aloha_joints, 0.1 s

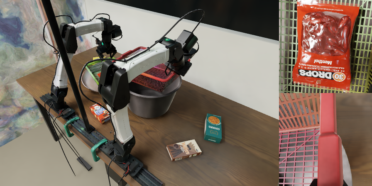R joints -11 84 90 -54 -19 0, 392 -269 317, 68 19 -71, 4 -97 -22, 13. L joints -4 116 113 -85 -13 -80, 396 263 187, 5 23 -97, 97 -23 0, 69. Camera -283 -571 759, 60 48 -64, 63 -77 1
[-0.076, 2.018, 1.966, -1.482, -0.220, -1.390, 0.77, -0.184, 1.468, 1.575, -0.944, -0.327, -0.007, 0.15]

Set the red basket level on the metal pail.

[-0.076, 2.018, 1.966, -1.482, -0.220, -1.390, 0.79, -0.193, 1.436, 1.553, -0.930, -0.330, 0.020, 0.00]
